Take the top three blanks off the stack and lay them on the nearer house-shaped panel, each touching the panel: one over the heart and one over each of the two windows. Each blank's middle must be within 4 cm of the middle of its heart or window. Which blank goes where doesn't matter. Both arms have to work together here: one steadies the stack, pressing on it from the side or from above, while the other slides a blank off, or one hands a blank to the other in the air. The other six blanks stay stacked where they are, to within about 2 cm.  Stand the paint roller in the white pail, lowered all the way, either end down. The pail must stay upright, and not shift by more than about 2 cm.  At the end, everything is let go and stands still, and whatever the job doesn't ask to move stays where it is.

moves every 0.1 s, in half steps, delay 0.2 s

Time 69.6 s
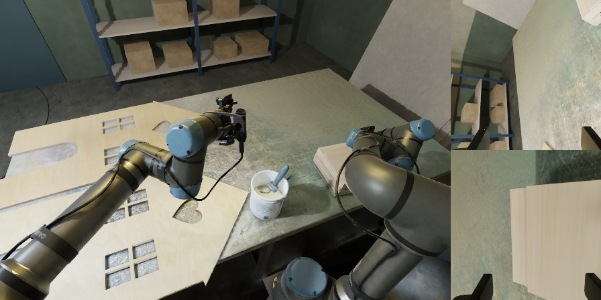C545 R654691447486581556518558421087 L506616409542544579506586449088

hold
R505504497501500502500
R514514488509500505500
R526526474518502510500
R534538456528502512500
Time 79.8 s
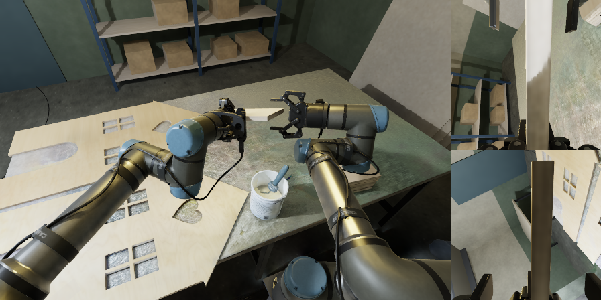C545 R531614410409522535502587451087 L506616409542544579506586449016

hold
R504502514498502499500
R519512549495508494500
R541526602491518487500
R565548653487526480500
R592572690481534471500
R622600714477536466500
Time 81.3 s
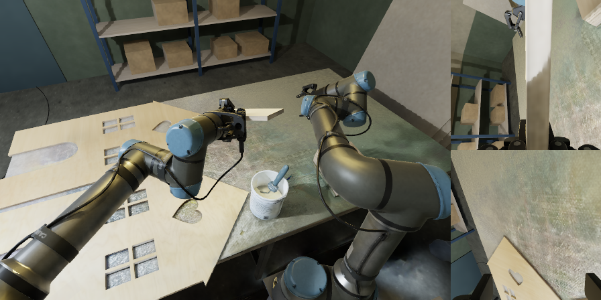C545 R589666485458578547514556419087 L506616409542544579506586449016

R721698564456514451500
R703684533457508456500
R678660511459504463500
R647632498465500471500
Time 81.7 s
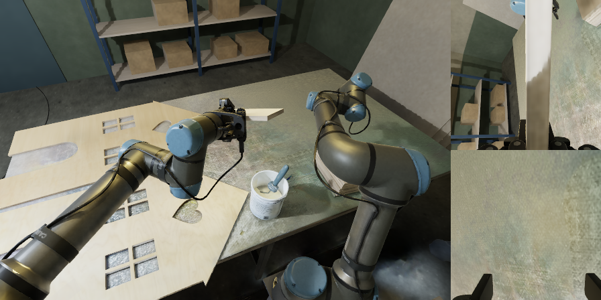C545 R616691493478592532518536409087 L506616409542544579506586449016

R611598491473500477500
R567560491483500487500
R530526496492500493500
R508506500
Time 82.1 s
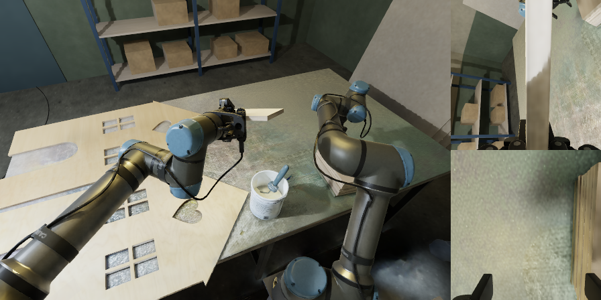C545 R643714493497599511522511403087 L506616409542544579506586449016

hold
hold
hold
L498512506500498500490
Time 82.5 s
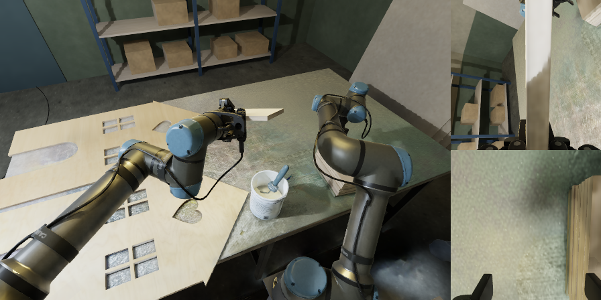C545 R644715492497599510522510403087 L506616409542544579506586449016

L493548517499492502490
L484602533498484506490
L473660542497476510490
L461698541498470512490
L445728530498466512490
L431744509500462515490
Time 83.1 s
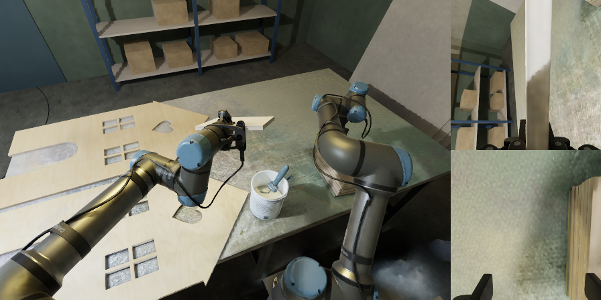C545 R644715493498599510522510403087 L502639415529546584509586450016

L413750484500460515490
L400742456501460517490
L388726433502460515490
L383698411503462518490
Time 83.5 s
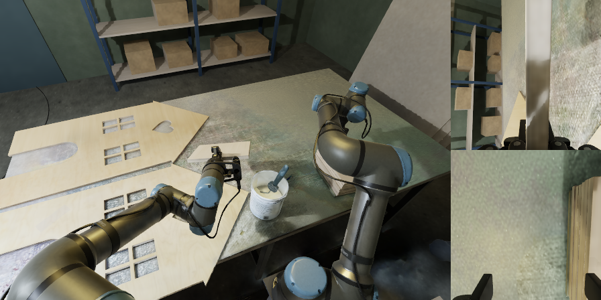C545 R644715493498599510522510403087 L489677415507547588513587452016

L382666400506464516490
L390632399506468516490
L405602407505474512490
L427570424503480509490
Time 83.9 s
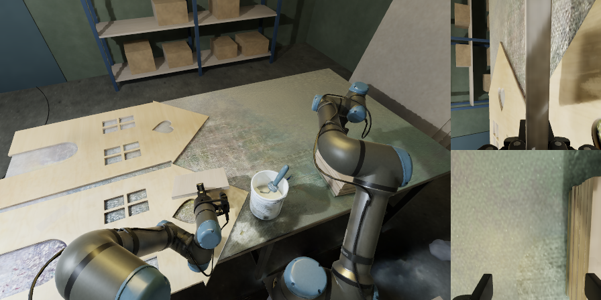C545 R644715493498599510522510403087 L468711400481544588514590458016

L453542448502488507490
L480518477501494502490
L495508494
L501504498
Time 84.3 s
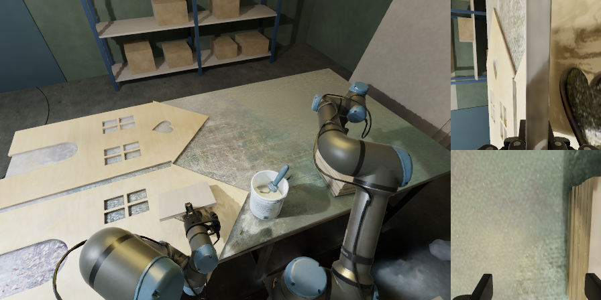C545 R644715493498599510522510403087 L456722388469540586514591462016

L501504498
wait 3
R499508504 L500514500
R498518508 L500526500498500501490
R498516508 L500522500
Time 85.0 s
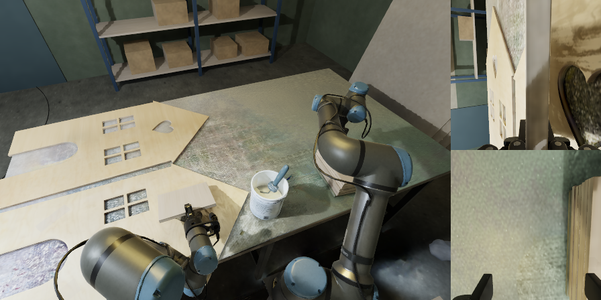C545 R644715493497600510522510403087 L455723387469540586514591462016

R498518508 L500520500
R497520510 L500522500
R496528513 L500524500500500500540
R496528513 L500516500500500500540
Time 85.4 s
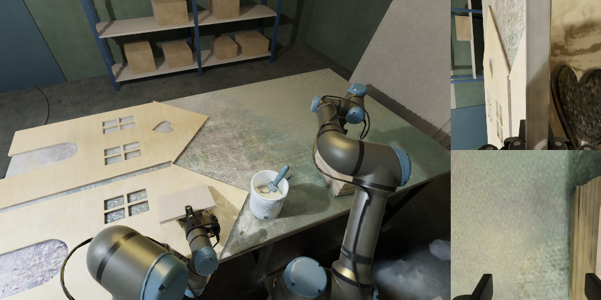C545 R644718494498599510522510403087 L455727387468541585514591461016

R497524512 L503512497500500500540
R497524510 L504514493500500500540
R500514494 L506518487496500499540
R504506480 L505520485492500498537
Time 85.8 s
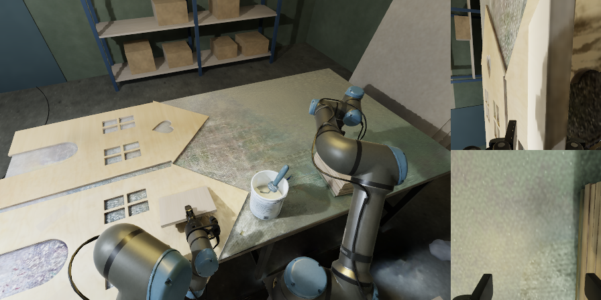C545 R643723496498599510522510403087 L456730386468541585514591461051

R507498469 L506520481487502496525
R509492471 L508514479487502494513
R507494471 L509508478485500494500
R507494471 L509506478485500494500
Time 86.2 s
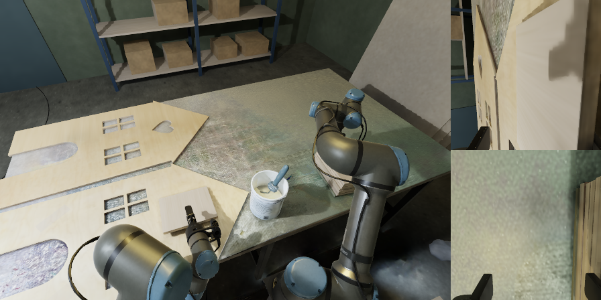C545 R644724492498600509522510403087 L457734383470547583515588455088

R507494469 L509504476487500496500
R507494469 L510502474490500497500
R507494469 L510500472
R509496471 L511498470
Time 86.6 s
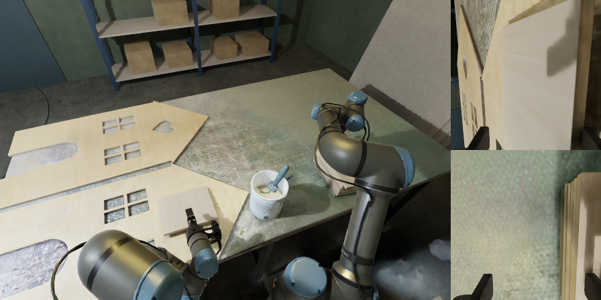C545 R645724488498600509522510403087 L458735380471554579518584449088

R509496471 L511500470
R506496473 L511498470
R503472482 L510476472
R500452492 L510454472
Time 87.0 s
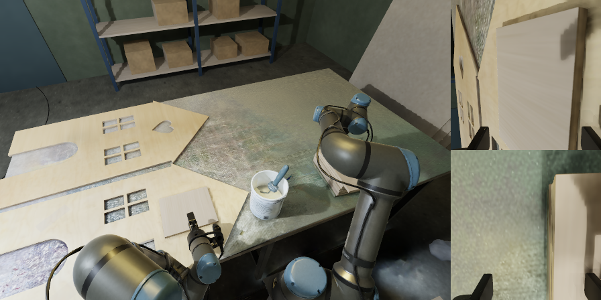C545 R646724482498600509522510403087 L460735374471555578518583448088

R509430461520500504500 L509434476
R519426422535500508500 L506432479
R524422390547500510500 L505430485
R526420393545500509500 L504430487
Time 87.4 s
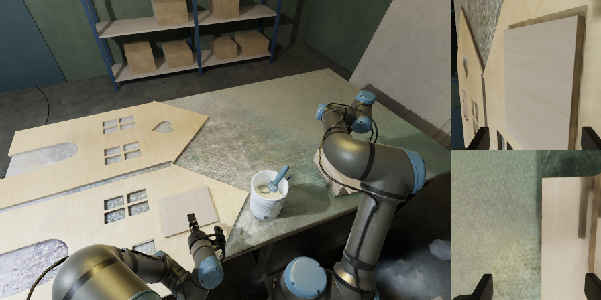C545 R648715475495598519522519404087 L462725370471555578518583448088

R524424392545500509500 L503428490
R526424393547500512500 L504428493
R519436408539500509500 L501438496
R516444424533500508500 L503450497
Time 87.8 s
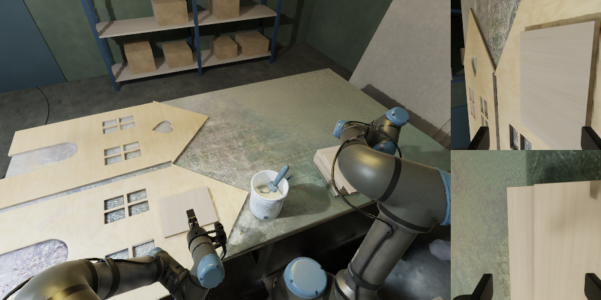C545 R652703458490590542520543412087 L462714368471555578518583448088

R508468459518500503500 L501472498
R504484480508500502500 L501486498
L500498500
hold
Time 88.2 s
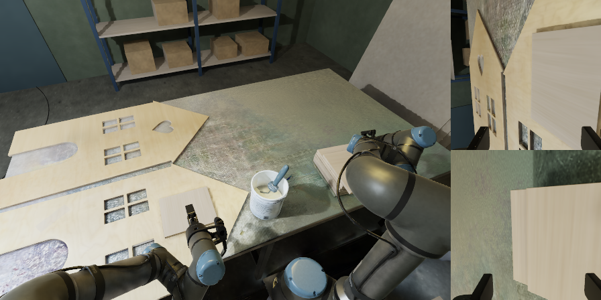C545 R655695446487581558518559421087 L463706367471555578518583448088

hold
hold
hold
hold
R502502499504500501500
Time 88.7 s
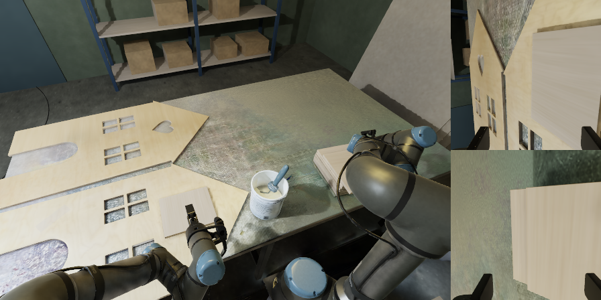C545 R655695446486581557518559421087 L463706367471555578518583448088

R512512489510500503500
R524526474519502508500
R535540454526502512500
R538542436533502514500
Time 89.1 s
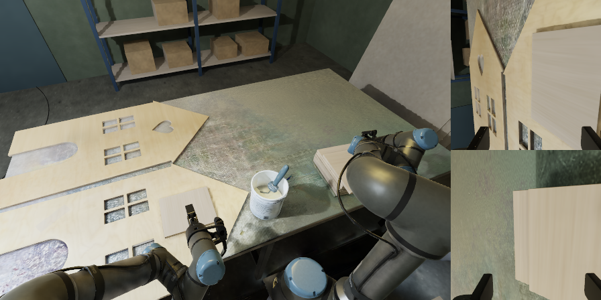C545 R656695445485577562517564425087 L463706367471555578518583448088

R537538417540502514500
R529532402542502513500
R519526393541500510500
R505518393538500505500
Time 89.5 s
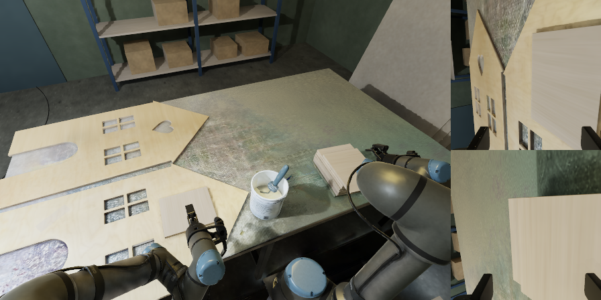C545 R663701431481559578510581442087 L463706367471555578518583448088

R498512401532500503500
R491506418527500502500
R493504446516498503500
R495504474508500500500
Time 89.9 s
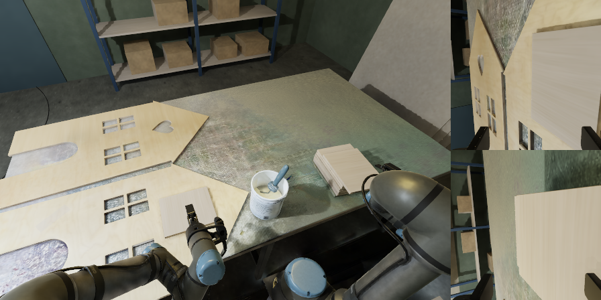C545 R663703414479540589508592461087 L463706367471555578518583448088

R498504493
R499504498
R500504500
R500504500
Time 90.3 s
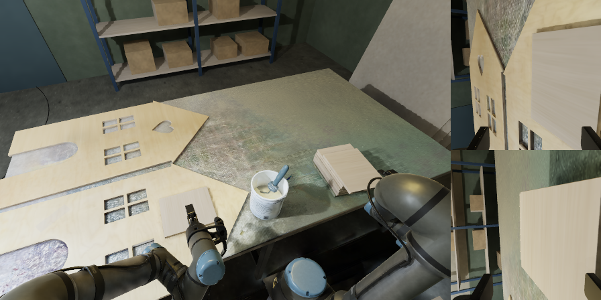C545 R663703411480537591509593464087 L463706367471555578518583448088

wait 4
R500514500
R499524502
R499534502498498501500
R497534503
R497534503
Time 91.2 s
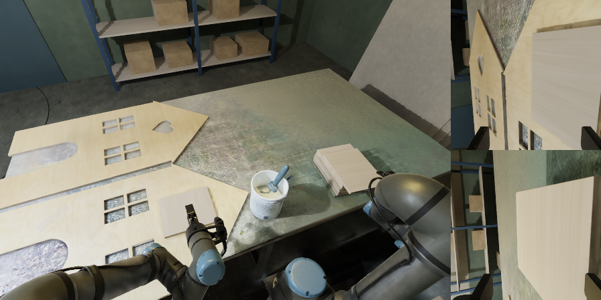C545 R663706411479537591508593464087 L463706367471555578518583448088

R499532504
R499532502
R497528510
R494524519
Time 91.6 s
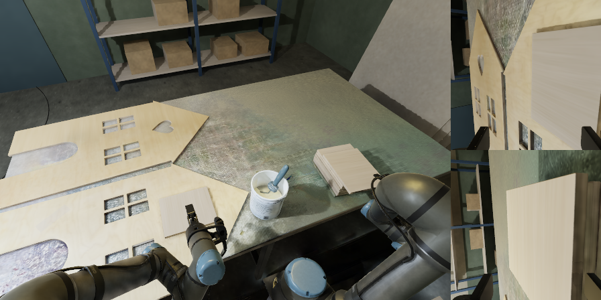C545 R662713411478538590508593463087 L463706367471555578518583448088

R493522525
R494518527
R493512529
R495508532
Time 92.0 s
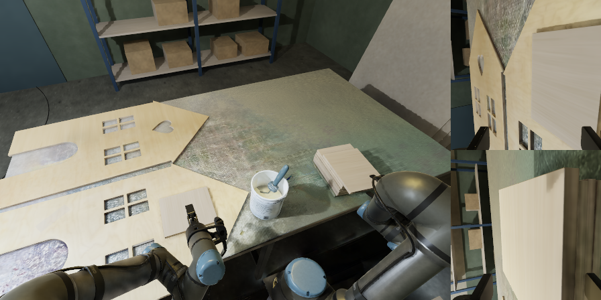C545 R661717414478538590508592463087 L463706367471555578518583448088

R495506532
R495508532
R494506527
R497492516500500500483 L501494502502502501493
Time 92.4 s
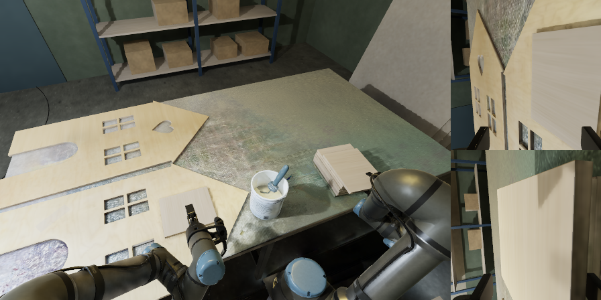C545 R660719420478538590508592463087 L463706367471555578518583448088

R499476504500500500483 L503488505502502501493
R501456498500500500463 L505480510502504499493
R501446498501500498479 L507476512
R501438496501500498460 L506472514501504498500
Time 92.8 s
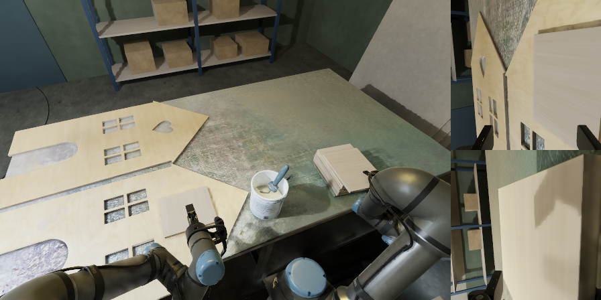C545 R660717422478538590507592462070 L463705368472554579518584448081

R501438496501500498472 L508470515501504498500
R501444496502500501460 L506474514
R501452498502500501468 L505478512500504500500
R492458500502498501476 L503480509
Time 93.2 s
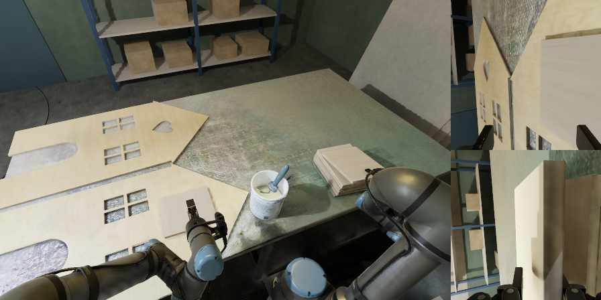C545 R660707422478538590508592462028 L464700370474554580518584448081

R485462500500496500483 L503480509500504500500
R452450500499490504483 L509464517502506499500
R425436501498484506483 L512452524503508497500
R393424502499480510490 L516436532503508497500
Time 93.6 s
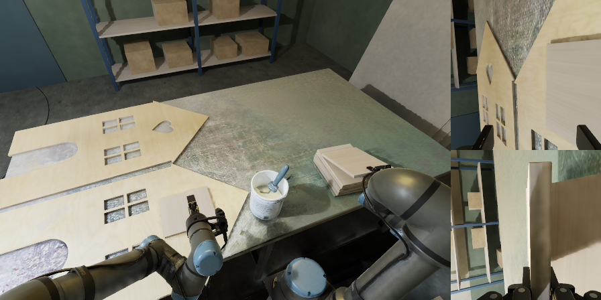C545 R657700422476538589507592462016 L465695373476554581516584448081

R387424502499478510490 L515434534502508499500
R380424502498476512490 L517430534502510499500
R381424500498476512490 L517432534502510499500
R381424500498476512490 L517432534501510496500
